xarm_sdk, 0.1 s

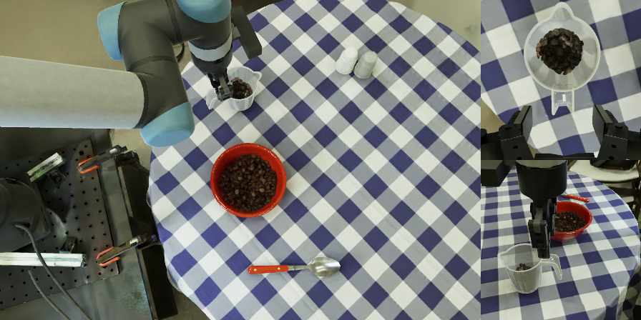R 510 61 136, 0 0 -100, -3 -100 0, 55. Camera 400 -304 935, 10 23 -97, 91 -42 0
arm.set_servo_cartesian([510.0, 61.1, 136.0, 179.8, 0.0, -1.8])
arm.set_gripper_position(547)

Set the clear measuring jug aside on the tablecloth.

arm.set_servo_cartesian([498.9, 60.7, 86.1, 179.8, -0.1, -1.8])
arm.set_gripper_position(550)
